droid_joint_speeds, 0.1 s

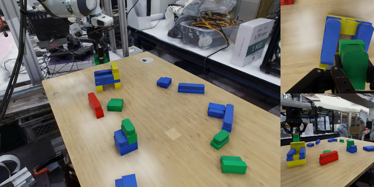R joints 39 27 2 -101 -2 130 51, 509 434 159, 2 2 -100, 18 98 3, 31. Camera 222 -383 512, 44 71 -56, 83 -55 -5

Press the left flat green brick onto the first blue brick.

[0.08, 0.21, -0.02, 0.17, 0.01, 0.02, 0.24, 1.00]
